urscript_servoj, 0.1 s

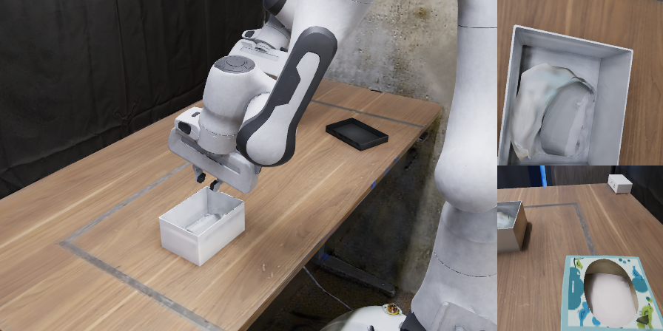R joints -10 33 18 -100 53 132 -67, 679 -88 211, 13 73 -67, 98 -18 0, 0. L joints -8 11 11 -144 -24 171 -24, 510 305 147, 28 -2 -96, 96 8 28, 23. Camera -66 1006 701, 49 -72 -50, -83 -56 0
servoj([-0.1825, 0.5688, 0.3226, -1.7530, 0.9196, 2.3069, -1.1739]) # right
rq_move(255) # right
servoj([-0.1336, 0.1883, 0.1873, -2.5188, -0.4203, 2.9776, -0.4159]) # left
rq_move(179) # left

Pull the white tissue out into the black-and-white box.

servoj([-0.2249, 0.1213, 0.3193, -2.4775, -0.1890, 2.7783, -0.6152]) # left
rq_move(178) # left
